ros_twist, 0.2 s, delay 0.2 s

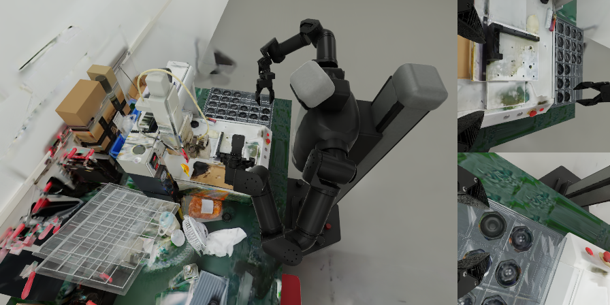R 238 -440 141, -18 43 -88, 92 40 1, 63. L 323 82 301, 0 -74 -67, -100 0 0, 92. Camera 259 670 1201, 11 -55 -83, -98 -19 0

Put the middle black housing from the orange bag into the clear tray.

right_twist: {linear: {x: 0.082, y: -0.071, z: 0.137}, angular: {x: -0.33, y: -0.16, z: -0.02}}
right_gripper: {position: 0.092}
left_twist: {linear: {x: 0.000, y: 0.000, z: 0.000}, angular: {x: 0.00, y: 0.00, z: 0.00}}
left_gripper: {position: 0.092}
